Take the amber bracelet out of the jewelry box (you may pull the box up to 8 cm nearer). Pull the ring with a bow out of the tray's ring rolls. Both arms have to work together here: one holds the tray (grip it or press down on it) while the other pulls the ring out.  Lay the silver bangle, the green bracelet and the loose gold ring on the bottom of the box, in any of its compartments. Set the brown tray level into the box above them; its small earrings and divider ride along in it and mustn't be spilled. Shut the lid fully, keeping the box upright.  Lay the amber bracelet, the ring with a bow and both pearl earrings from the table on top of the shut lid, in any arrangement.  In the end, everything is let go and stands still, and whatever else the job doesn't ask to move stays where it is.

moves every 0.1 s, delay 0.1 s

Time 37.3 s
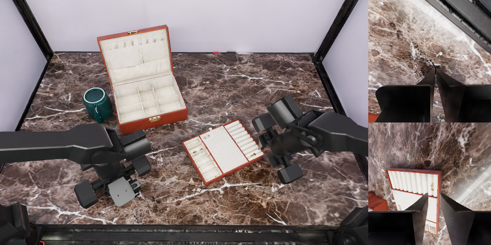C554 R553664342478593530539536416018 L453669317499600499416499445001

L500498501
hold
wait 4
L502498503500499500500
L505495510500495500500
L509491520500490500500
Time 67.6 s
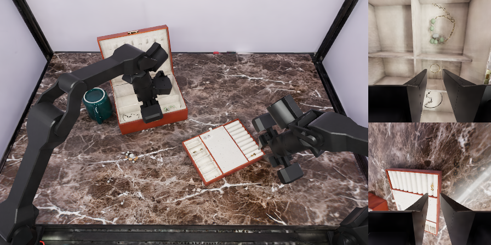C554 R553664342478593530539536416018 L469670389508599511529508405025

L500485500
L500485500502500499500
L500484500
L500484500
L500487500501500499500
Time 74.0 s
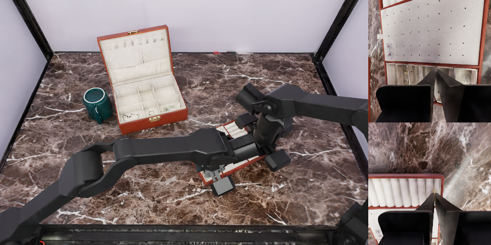C554 R551671345500600499544499410000 L517677341505592540542534416001

R500489500
R500487500 L499497500
R500485500 L499493499
R500485500 L498491499
R500485500 L499489499
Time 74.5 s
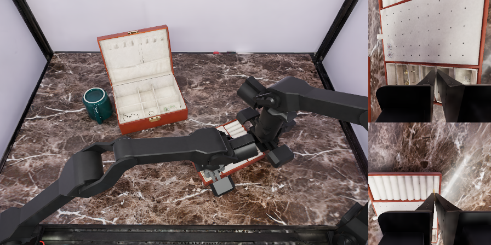C554 R551665345500600499544499410000 L516676340504592539541534416001

R500486500 L499488499
R501485499 L500488500
R500485500 L500488500
R500485500 L500488500
R500489500 L500489500
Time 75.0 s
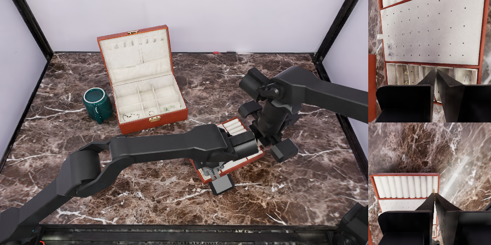C554 R551657345500600499544499410000 L515672340504592539541534415001

R500492500 L500492500
R500494500 L501495500
R500494500 L501496500
R500495500 L501497500
R500495499 L500497500
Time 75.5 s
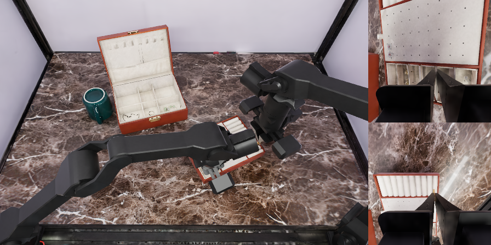C554 R551654345500600499544499410000 L515671340504592539541534416001

R500495500 L500497500
R501494500 L501497500
R500495500
R500496500
R500495501
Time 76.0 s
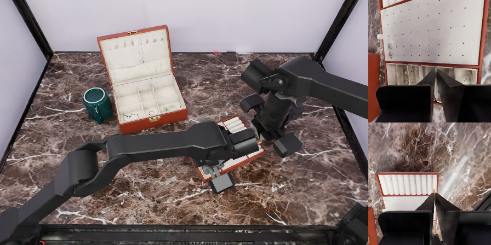C554 R551652345500600500544500410000 L515671340504592539542534416001

R501495500
R500495500
R500496500
R501497500
hold
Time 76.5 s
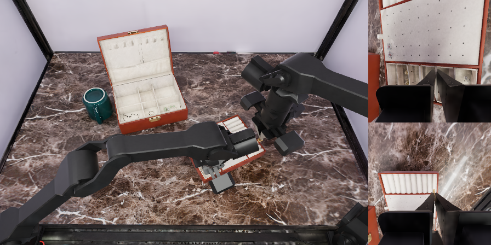C554 R551650345500600499544499410000 L515671340504592539542534416001

hold
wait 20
L496497503
L493493506500501500500
L491492507
L490491508500502500500
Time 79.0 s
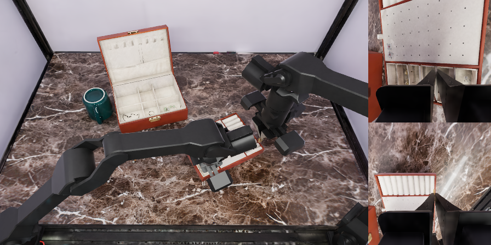C554 R551650345500600499544499410000 L513668342504592539541534415001

L490491507
L494494504
L494496504499501500500
L492494506499502500500
L490493507
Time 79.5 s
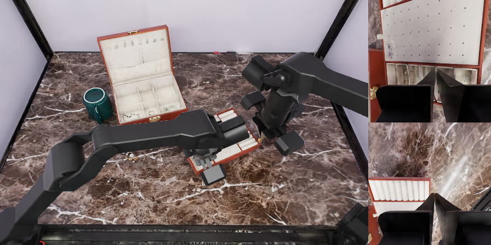C554 R551650345500600499544499410000 L509665345505592538539533414001

L490492508500502499500
L490493507
L490493507500502500500
L489493507
L494496504
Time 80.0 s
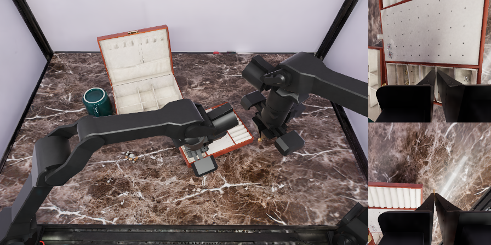C554 R551650345500600499544499410000 L504661349507592538537533413001

L494497504499501500500
L491495506499502499500
L489495508
L489496509
L490495508500501500500
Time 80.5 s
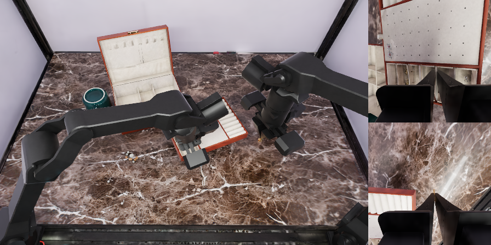C554 R551650345500600499544499410000 L500659352508592537536532412001

L489495508
L489495508500502500500
L489496508
L489497508
L488498508
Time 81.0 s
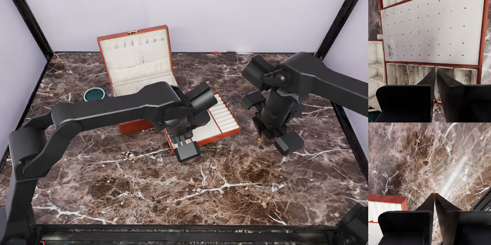C554 R551650345500600499544499410000 L494657356509593537534532412001

L489497508500501500500
L489497509
L489497509500502500500
L493499505
L493499504
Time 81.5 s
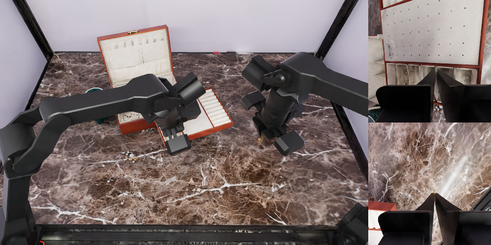C554 R551650345500600499544499410000 L489655361509593537532532411001

L491500506
L488500509
L489499509500501499500
L489499508
L489499509
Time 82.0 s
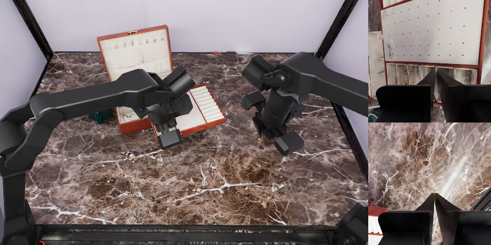C554 R551650345500600499544499410000 L484655364510593536532531411001

L493500505
L493501505
L490501507
L488501509
L488500509500501500500
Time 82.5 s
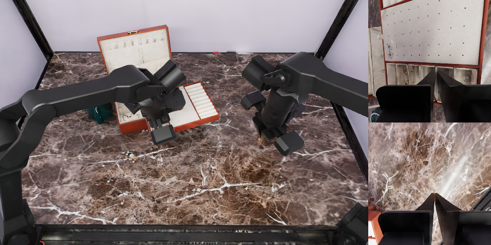C554 R551650345500600499544499410000 L479655368511593536533531411001

L489501508
L489501509
L493500506
L493500505
L491500506
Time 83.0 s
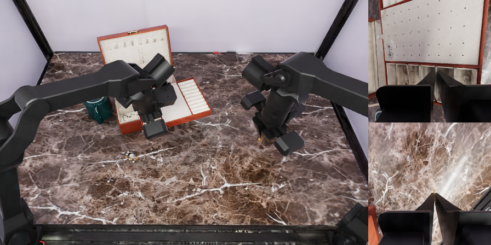C554 R551650345500600499544499410000 L474655372511593536532531410001

L488501508500501499500
L488501510
L489501509
L489500509
L493500505
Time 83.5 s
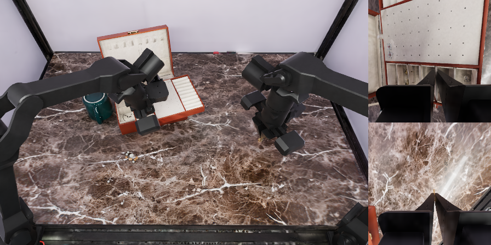C554 R551650345500600499544499410000 L468656376512593536531531410001

L493500505
L491501507
L489501508499501500500
L490501507
L491501506
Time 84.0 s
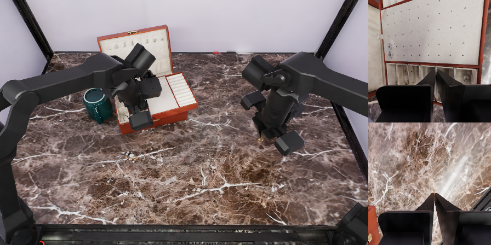C554 R551650345500600499544499410000 L464656380512593535531530410001

L492501506
L493501506
L495500504
L495500504
L495500504
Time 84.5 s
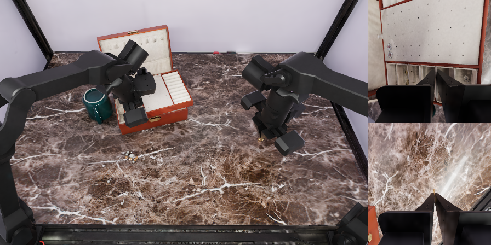C554 R551650345500600499544499410000 L460656382512593535531530410001

L496500504500501499500
L495501504
L496500503
L497500502
L497500503
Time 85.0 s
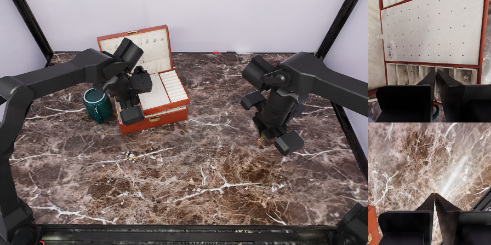C554 R551650345500600499544499410000 L458656384513593535531530410001

L497501503
L497500503
L497500503
L497501502
L497501503
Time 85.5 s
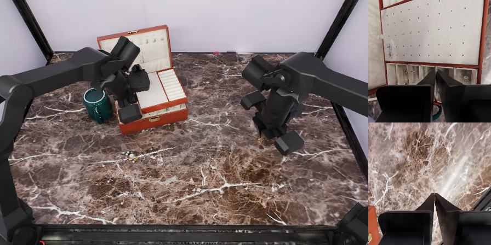C554 R551650345500600499544499410000 L456656386513593535531530410001

L496500503
L497500503
L497500502
hold
hold
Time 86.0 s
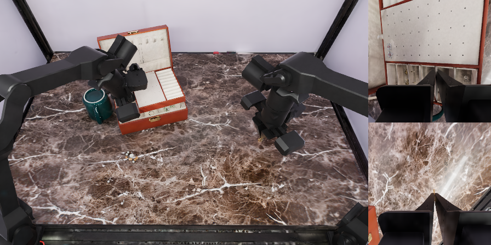C554 R551650345500600499544499410000 L454656387513593535531529410001

hold
hold
L501505500501501499500
L501509500501502499500
L501509500
L500507500
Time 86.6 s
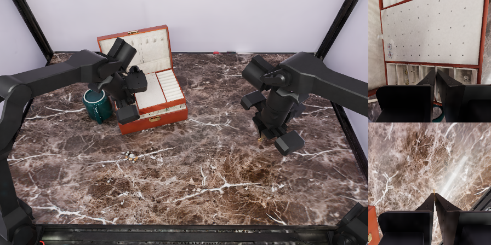C554 R551650345500600499544499410000 L455659387515592535529530409001

L497506502
L495505503
L496503502
L499504500
L500506500
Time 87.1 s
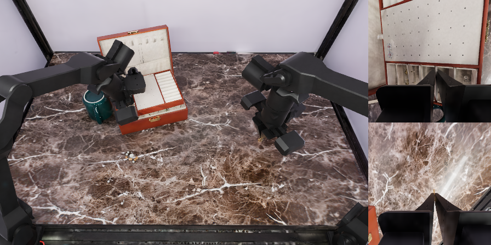C554 R551650345500600499544499410000 L453661387515592535530530409001

L500506500
L501505500
L501506500501500501500
L501507499
L501507499501500502500
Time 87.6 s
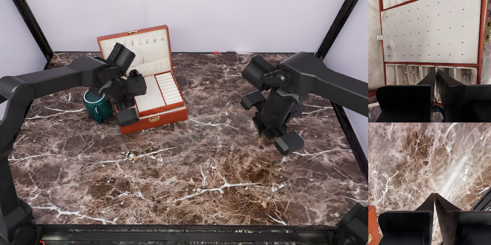C554 R551650345500600499544499410000 L454663388514592537529532410001

L501506499
L500507499500500502500
L500507499
L501508498500500502499
L501507499
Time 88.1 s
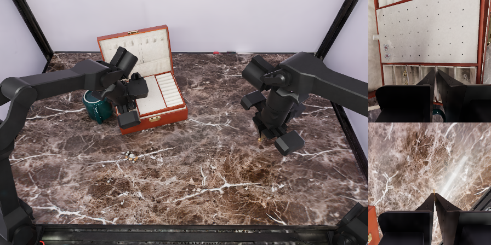C554 R551650345500600499544499410000 L454664388513592538528533410001

L500506499
L499506499
L499506499
L500506499
L500505499
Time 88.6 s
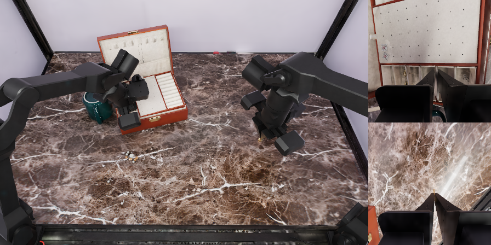C554 R551650345500600499544499410000 L454666387512591539528535410001

L500505499
L499505499
L499504499
L500504499
L500504499
